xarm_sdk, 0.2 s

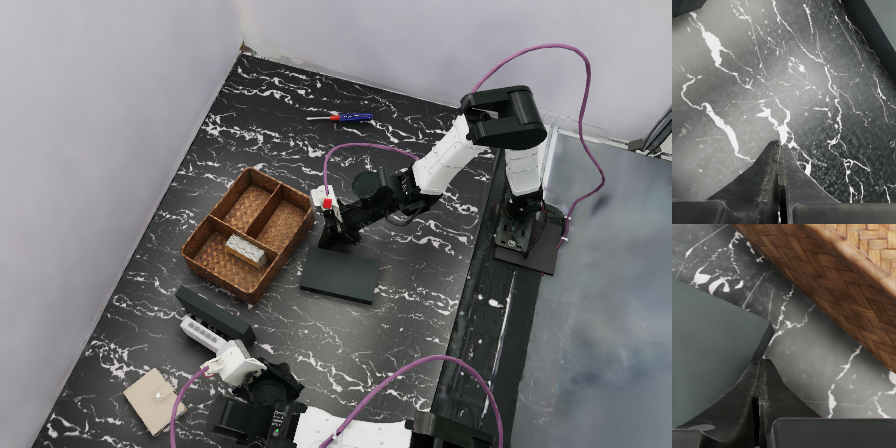R 393 -84 32, 74 50 -45, 53 -85 -9, 0. L 370 208 107, 38 -74 -55, -54 -66 52, 0. Camera 193 420 1166, 14 -44 -89, -95 -31 0
right.set_servo_cartesian([392.9, -83.5, 32.4, -169.0, -62.6, 22.1])
right.set_gripper_position(0)
left.set_servo_cartesian([370.4, 207.8, 107.1, 136.8, -40.6, -7.8])
left.set_gripper_position(0)

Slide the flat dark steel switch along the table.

right.set_servo_cartesian([401.8, -51.1, 28.8, -168.8, -60.0, 33.1])
left.set_servo_cartesian([318.5, 210.6, 86.4, 124.6, -38.7, -9.2])
